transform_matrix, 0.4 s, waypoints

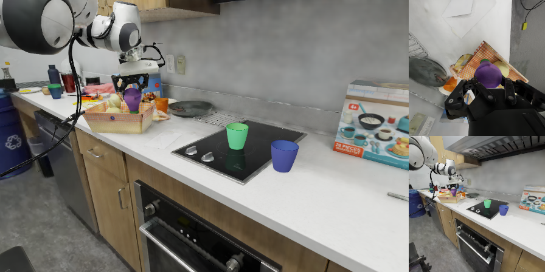R 688 472 150, 15 31 -94, -95 31 -5, 63. Camera 163 -372 351, 70 60 -37, 65 -76 0
matrix: -0.279 -0.949 0.148 0.688 -0.896 0.313 0.314 0.472 -0.344 -0.045 -0.938 0.150; gripper: 0.063

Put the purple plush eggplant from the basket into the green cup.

matrix: -0.639 -0.734 0.231 0.733 -0.700 0.679 0.222 0.307 -0.320 -0.020 -0.947 0.173; gripper: 0.023
